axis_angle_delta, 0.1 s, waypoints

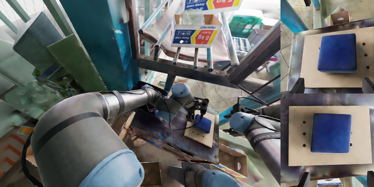R 291 -474 155, 14 20 -97, 92 -38 5, 87. L 351 -322 147, -4 -58 -82, -90 37 -22, 88. Camera 69 3 778, 56 7 -83, 8 -100 -4

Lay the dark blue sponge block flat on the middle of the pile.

done
